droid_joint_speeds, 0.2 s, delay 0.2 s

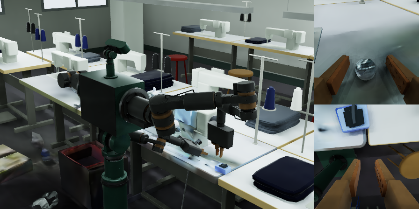R joints 16 35 -17 -125 -84 -82 -107, 329 -432 130, 1 0 -100, -9 -100 0, 17. L joints -87 -137 154 -46 78 56 -70, 463 -207 15, 83 -30 -47, -34 -94 0, 43. Camera -1000 -1555 982, 61 72 -33, 77 -64 0

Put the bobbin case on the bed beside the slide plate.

[0.00, 0.00, 0.00, 0.00, 0.00, 0.00, 0.00, 0.77, 0.00, -0.01, 0.00, -0.01, -0.01, 0.01, 0.02, 0.39]
